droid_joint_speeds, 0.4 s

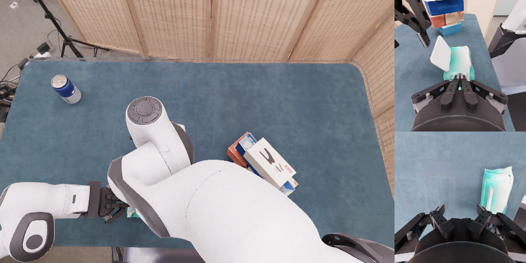R joints 27 25 14 -119 -1 145 76, 448 147 100, -3 9 -100, -99 -17 1, 85. L joints -59 -66 122 -165 55 150 37, 299 205 54, 13 -74 -66, -99 -17 0, 1. Camera 262 -13 864, 35 5 -94, 13 -99 0

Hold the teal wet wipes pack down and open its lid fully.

[0.00, 0.01, 0.00, -0.01, 0.00, 0.01, 0.00, 0.00, -0.01, -0.02, 0.05, 0.02, 0.04, 0.00, 0.01, 1.00]
